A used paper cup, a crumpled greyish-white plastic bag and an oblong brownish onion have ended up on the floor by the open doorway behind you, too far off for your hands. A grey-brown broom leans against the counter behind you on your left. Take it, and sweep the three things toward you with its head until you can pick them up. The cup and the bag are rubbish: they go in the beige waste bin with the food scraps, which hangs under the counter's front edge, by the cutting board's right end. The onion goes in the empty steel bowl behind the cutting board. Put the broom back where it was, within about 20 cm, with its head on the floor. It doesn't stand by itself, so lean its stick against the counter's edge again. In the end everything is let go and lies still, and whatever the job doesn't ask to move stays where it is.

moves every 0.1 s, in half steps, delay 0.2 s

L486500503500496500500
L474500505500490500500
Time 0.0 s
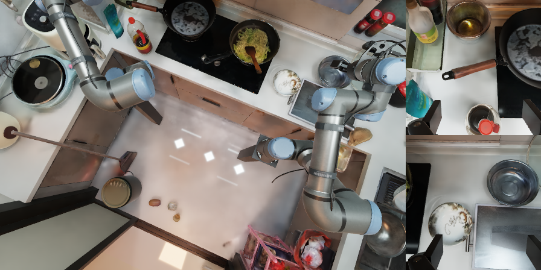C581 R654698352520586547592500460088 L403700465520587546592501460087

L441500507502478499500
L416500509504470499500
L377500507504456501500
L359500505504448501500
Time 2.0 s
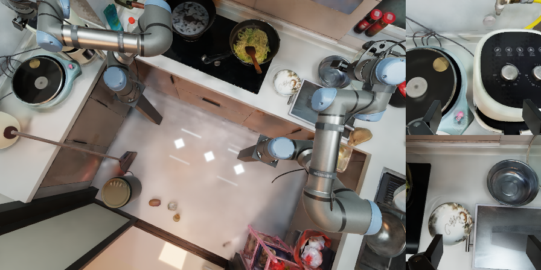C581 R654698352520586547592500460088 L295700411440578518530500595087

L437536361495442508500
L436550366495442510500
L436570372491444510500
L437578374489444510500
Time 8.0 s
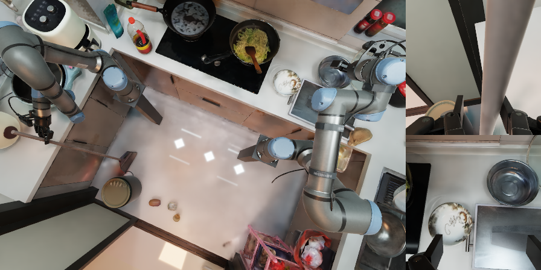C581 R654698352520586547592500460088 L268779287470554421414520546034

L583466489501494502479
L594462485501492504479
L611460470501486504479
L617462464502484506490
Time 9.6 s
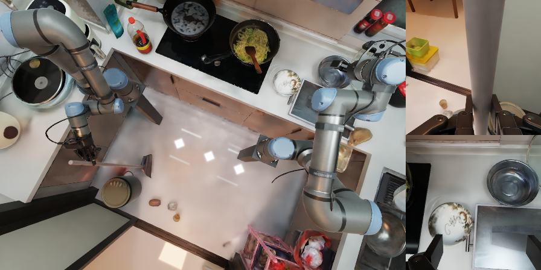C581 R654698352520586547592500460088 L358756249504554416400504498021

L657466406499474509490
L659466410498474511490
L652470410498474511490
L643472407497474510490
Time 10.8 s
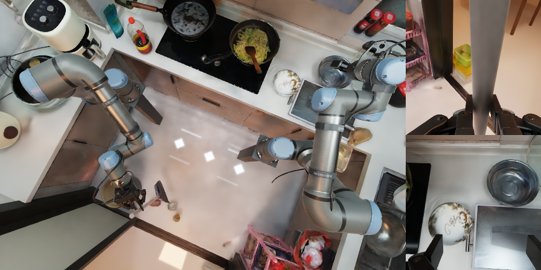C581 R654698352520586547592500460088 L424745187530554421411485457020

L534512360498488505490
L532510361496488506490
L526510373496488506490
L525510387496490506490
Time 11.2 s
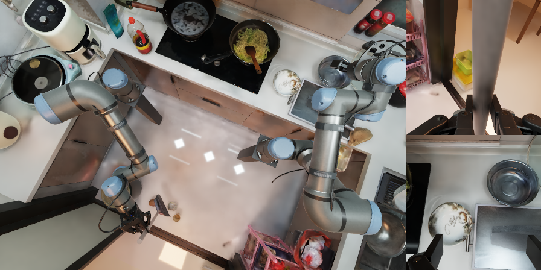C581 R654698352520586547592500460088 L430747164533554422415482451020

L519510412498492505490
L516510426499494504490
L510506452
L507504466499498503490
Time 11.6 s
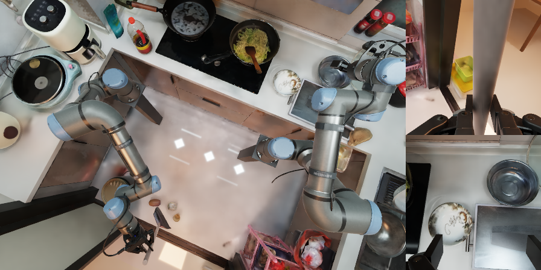C581 R654698352520586547592500460088 L434748146536553423419478446020

L502502487
L500502494
hold
hold
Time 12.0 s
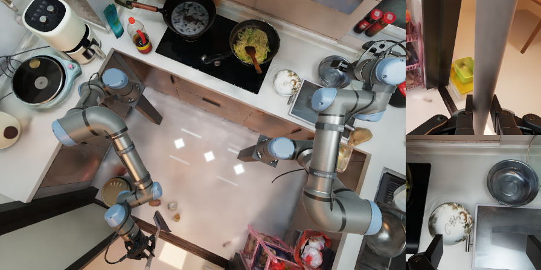C581 R654698352520586547592500460088 L435749142536553423419477446020

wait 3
L499508498
L499518498
L499542498
L498562501502498499490
L501582504
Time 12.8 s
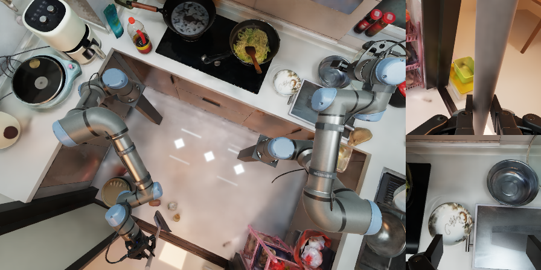C581 R654698352520586547592500460088 L435752142536553423419476446020

L507588508
L520576514
L531560521
L545534530502500499490
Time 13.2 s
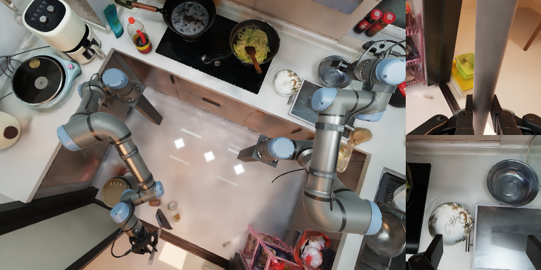C581 R654698352520586547592500460088 L436766143537554424420477445020

L554518536
L565504544
L570492545499500498490
L576492551
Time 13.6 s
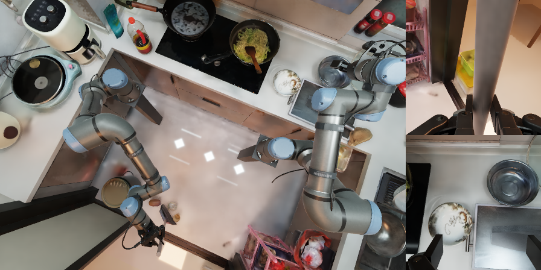C581 R654698352520586547592500460088 L445772149537554424419478445021

L581492553501500497490
L583492557
L584492556501500497490
L584492556
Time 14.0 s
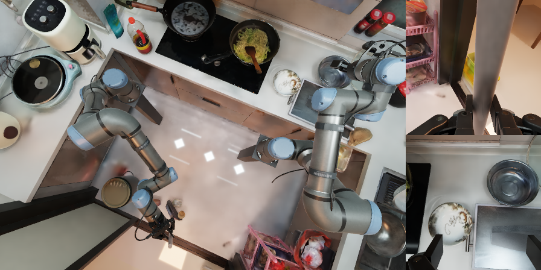C581 R654698352520586547592500460088 L460771159537555425419479445021

L584492556501498497490
L584492556
L584494556501500497490
L585494558
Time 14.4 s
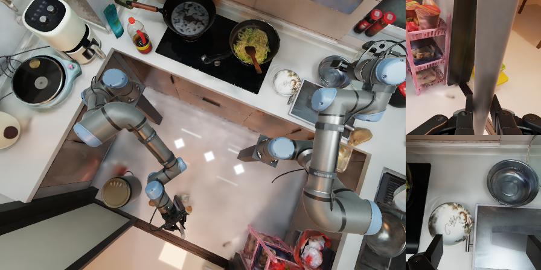C581 R654698352520586547592500460088 L476771169538555425419480445021

L585494558
L585492558501498497490
L584492556
L583494559
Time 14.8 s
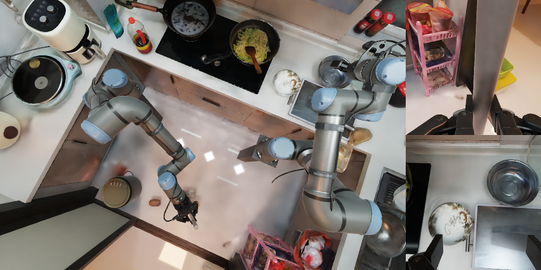C581 R654698352520586547592500460088 L491771179539555426419482445021

L585494558
L585496558501500497490
L584494556
L579494554
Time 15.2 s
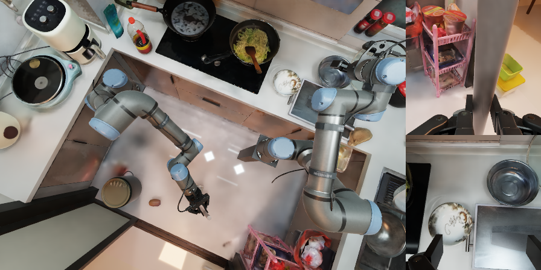C581 R654698352520586547592500460088 L504770188539555426419482444021

L577496553
L568498547501500497490
L564500542
L551500535
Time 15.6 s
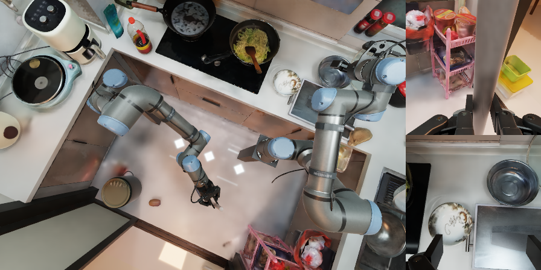C581 R654698352520586547592500460088 L518769198540554426419484444021

L542500527
L526502518
L517502513
L509502507
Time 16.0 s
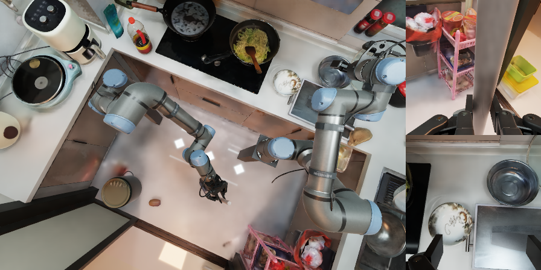C581 R654698352520586547592500460088 L526769203540554426418485444021

L506500504
hold
hold
hold
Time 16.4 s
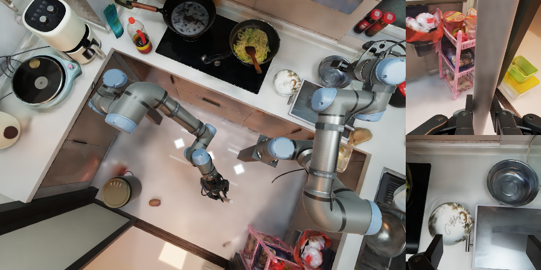C581 R654698352520586547592500460088 L527769204540555427419484444021

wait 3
L497496499
L495492498
L485482493
L472472489499500503490
L453462481
L438456476
L414444468498498501490
L402438464
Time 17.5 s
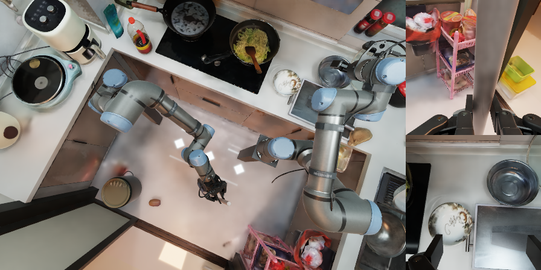C581 R654698352520586547592500460088 L520764201539555426419483444021

L381436460497496503490
L372438457
L356450457499496503490
L352454456498496501490
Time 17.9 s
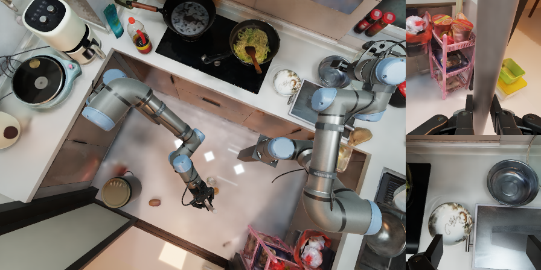C581 R654698352520586547592500460088 L500753194540555426420481443021

L346468458498494501490
L344472457498494501490
L337486457498494501490
L334492459499494503490
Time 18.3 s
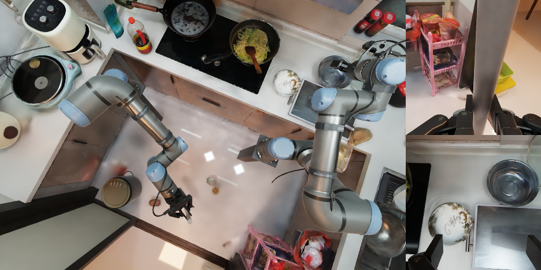C581 R654698352520586547592500460088 L473747186542555427422481440021

L329500458498494501490
L329502458498494501490
L329502458498494501490
L332506459499492503490
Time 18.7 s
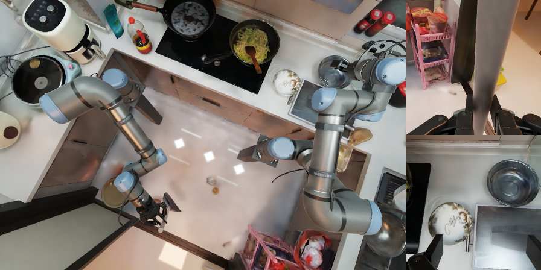C581 R654698352520586547592500460088 L442746178544554429425479438021

L334506459499492503490
L334506460498494501490
L350506463500496500490
L367506468500496500490
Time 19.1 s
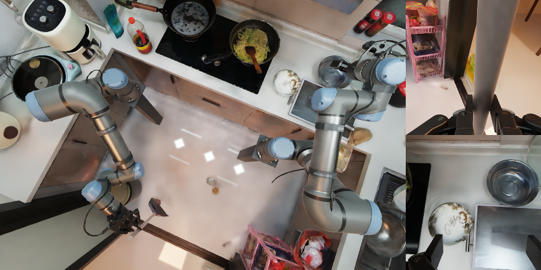C581 R654698352520586547592500460088 L412748170547554430428478434021

L395506474
L411504479498496501490
L444502486
L461502491
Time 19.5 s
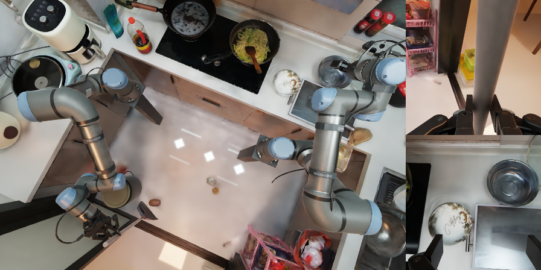C581 R654698352520586547592500460088 L391748166548554431429478433021

L482500498
L491500499
hold
hold
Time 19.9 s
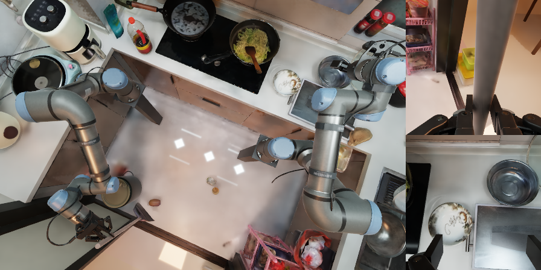C581 R654698352520586547592500460088 L386749164549554431430478432020

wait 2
L497510499
L497520499
L497548499
L498568501
L502586506
L508588510501498502490
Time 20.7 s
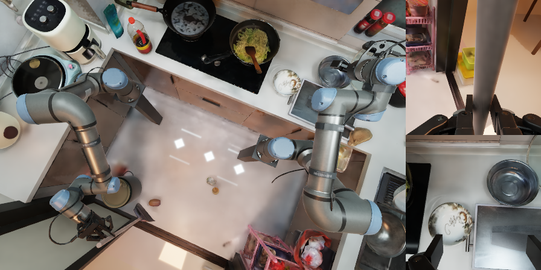C581 R654698352520586547592500460088 L386757164549554431430477432020

L520576520
L529560526
L540532539
L546518545
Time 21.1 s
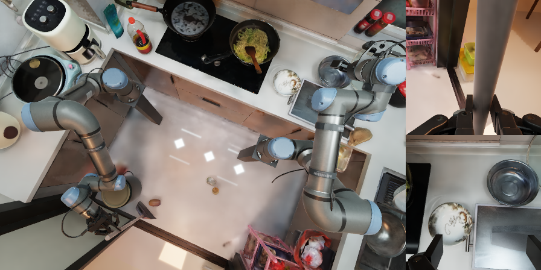C581 R654698352520586547592500460088 L389769167549554432431477432020

L555502552501500497490
L555494552
L559494555503500497490
L562494558
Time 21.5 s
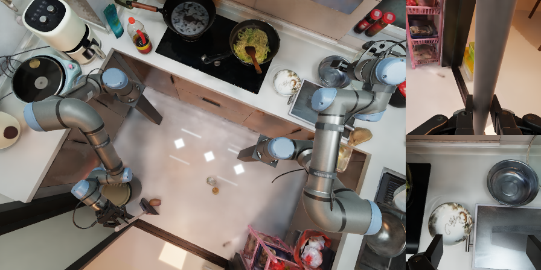C581 R654698352520586547592500460088 L397771175550554432430478432020

L562494558503500497490
L562494560
L562496558503500497490
L564496560
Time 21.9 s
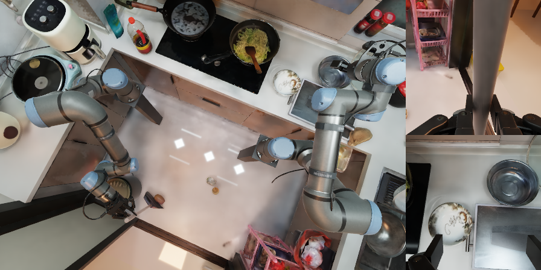C581 R654698352520586547592500460088 L408771186550554433430480431020

L562496560503500497490
L562496560503500497490
L561496561503500497490
L562498560503500497490
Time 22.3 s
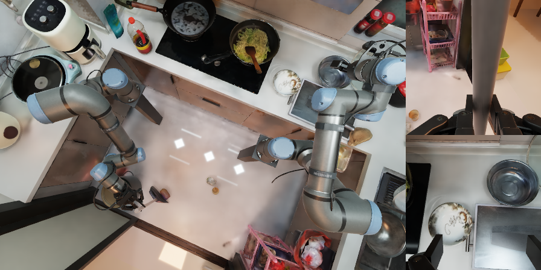C581 R654698352520586547592500460088 L419770197551555434430482431020

L562498560503500497490
L562498558
L562498560503500497490
L561498561
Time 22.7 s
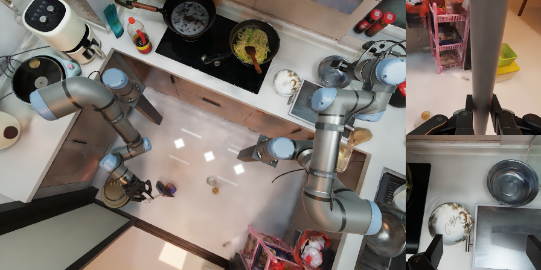C581 R654698352520586547592500460088 L431770207552555435429485431020

L565498561503500497490
L566498563
L569498566503500497490
L570498570
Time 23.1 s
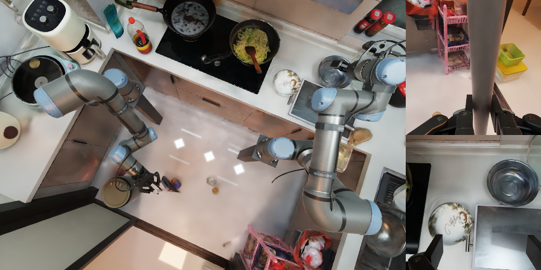C581 R654698352520586547592500460088 L444770220553555436429487431020

L573498571
L575498573
L575496573501500497490
L576498574
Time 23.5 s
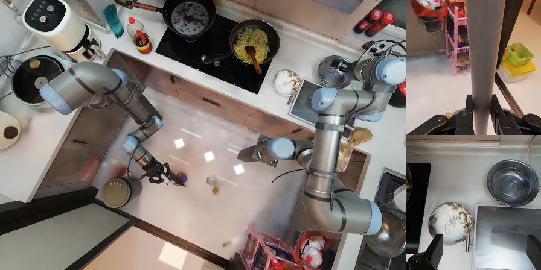C581 R654698352520586547592500460088 L457770232553556436429488431020

L574498573
L574498573
L574496573
L574498573501500497490
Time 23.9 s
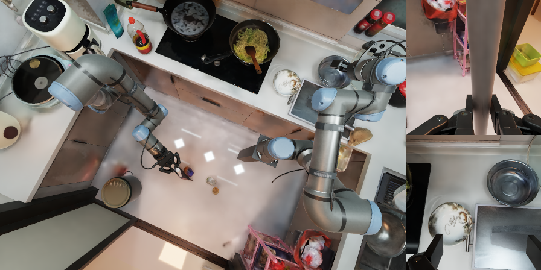C581 R654698352520586547592500460088 L469770244554555436429489431020

L574498573
L574498573
L570498570
L566500565
